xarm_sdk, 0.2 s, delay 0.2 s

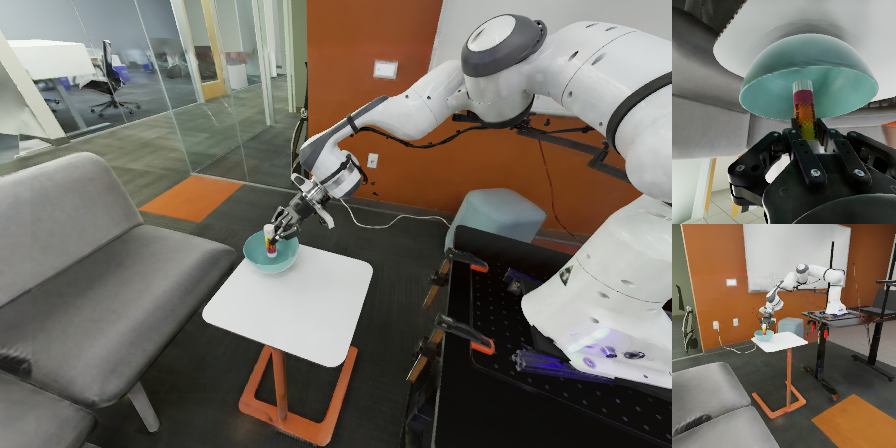R 701 -41 100, 46 65 -61, -82 58 0, 29. Camera 318 419 608, 28 -74 -61, -92 -39 5
arm.set_servo_cartesian([701.4, -40.6, 100.4, 179.9, 52.3, -125.3])
arm.set_gripper_position(276)

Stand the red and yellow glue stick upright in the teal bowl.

arm.set_servo_cartesian([700.7, -41.1, 93.8, 179.9, 52.2, -125.0])
arm.set_gripper_position(0)
